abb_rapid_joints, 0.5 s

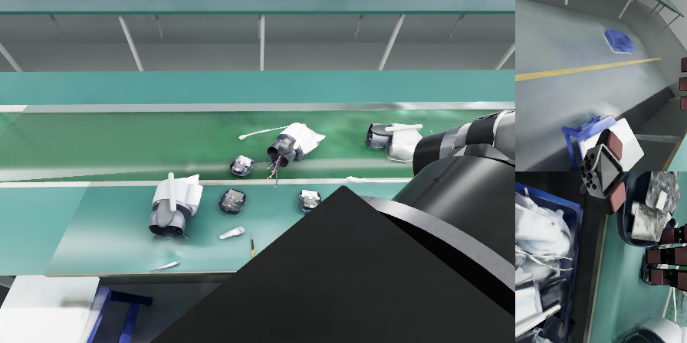R joints 38 -83 -69 -44 24 -87 9, -34 -628 78, 84 24 -49, 17 -97 -17, 79, tips -34 89 162, 8 180 202, -14 194 170, -10 215 142. L joints 78 70 120 112 59 -75 136, 462 514 226, 74 -14 -65, -16 -99 4, 117, tips -33 -92 163, 54 -218 212, 49 -244 186, 46 -262 154. Torso joints 12. Base. Head -40 52. Camera 97 -42 908, 48 -40 -78, -64 -77 1
T_ROB_R: MoveAbsJ [38.0,-83.1,-68.7,-43.8,24.2,-86.9,9.1], vmax, fine, tool0;
T_ROB_R: g_MoveTo 79.4;
T_ROB_R: Set_thumb [-33.7,88.6,161.6];
T_ROB_R: Set_index [8.4,179.9,202.2];
T_ROB_R: Set_middle [-13.7,194.5,170.4];
T_ROB_R: Set_ring [-10.5,214.8,142.4];
T_ROB_L: MoveAbsJ [77.9,70.1,119.7,112.1,59.3,-75.1,135.8], vmax, fine, tool0;
T_ROB_L: g_MoveTo 117.2;
T_ROB_L: Set_thumb [-33.4,-92.1,162.7];
T_ROB_L: Set_index [54.2,-218.1,211.8];
T_ROB_L: Set_middle [49.1,-244.3,186.3];
T_ROB_L: Set_ring [46.4,-261.6,153.5];
Set_torso [12.3];
Set_base [0.0,0.0,0.0];
Set_head [-40.1,51.7];

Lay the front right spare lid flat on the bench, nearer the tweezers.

T_ROB_R: MoveAbsJ [37.6,-82.4,-69.5,-45.2,23.1,-86.5,8.7], vmax, fine, tool0;
T_ROB_R: g_MoveTo 78.6;
T_ROB_R: Set_thumb [-33.6,88.6,161.6];
T_ROB_R: Set_middle [-14.1,194.2,170.2];
T_ROB_R: Set_ring [-9.6,215.5,142.9];
T_ROB_L: g_MoveTo 117.3;
T_ROB_L: Set_thumb [-33.3,-91.9,163.3];
T_ROB_L: Set_index [54.7,-218.3,211.9];
T_ROB_L: Set_middle [49.4,-244.5,186.4];
Set_head [-40.0,51.8];
